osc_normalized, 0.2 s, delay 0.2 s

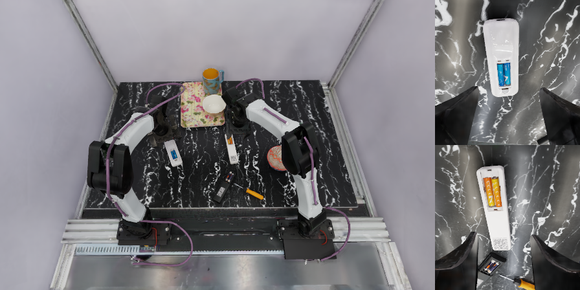R 375 -53 91, 29 6 -96, 6 -100 -5, 59. L 344 233 93, 32 0 -95, 34 -93 12, 72. Camera -176 14 958, 50 1 -86, 0 -100 -1

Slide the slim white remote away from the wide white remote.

[0.000, 0.010, -0.030, -0.017, 0.046, 0.025, -0.16, -0.002, -0.001, -0.035, 0.007, 0.069, 0.009, -0.42]
